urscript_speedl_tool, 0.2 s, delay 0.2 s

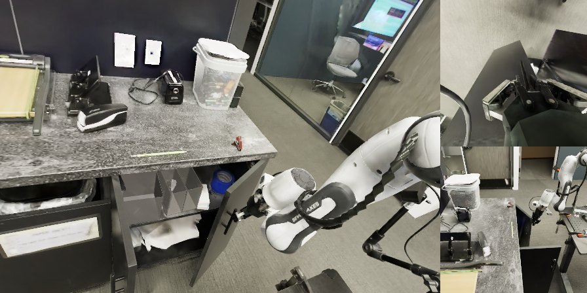R 252 705 554, -21 94 29, -82 -1 -58, 30. Camera 551, 15 59 80, 97 -25 0

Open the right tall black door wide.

speedl(in_tool([-0.002, 0.000, -0.001, 0.00, 0.00, 0.00]), a=5)
rq_move(164)
